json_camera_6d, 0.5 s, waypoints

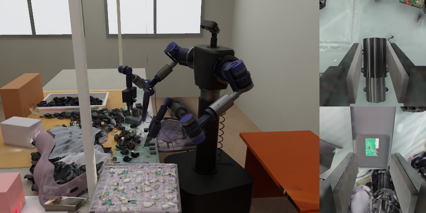R -232 24 2206, 0 94 34, -46 30 -84, 29. L -84 237 1820, -42 86 28, -7 -34 94, 23. Camera 892, 0 -94 -34
{"right": {"position": [-0.232, 0.024, 2.206], "rotation": [0.886, 0.159, -0.435, -0.463, 0.297, -0.835], "gripper": 0.029}, "left": {"position": [-0.084, 0.237, 1.820], "rotation": [-0.905, -0.372, -0.206, -0.072, -0.344, 0.936], "gripper": 0.023}}

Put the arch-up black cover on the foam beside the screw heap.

{"right": {"position": [-0.232, 0.026, 2.207], "rotation": [0.887, 0.152, -0.437, -0.463, 0.299, -0.835], "gripper": 0.029}, "left": {"position": [-0.089, 0.256, 1.825], "rotation": [-0.906, -0.371, -0.202, -0.066, -0.347, 0.936], "gripper": 0.020}}
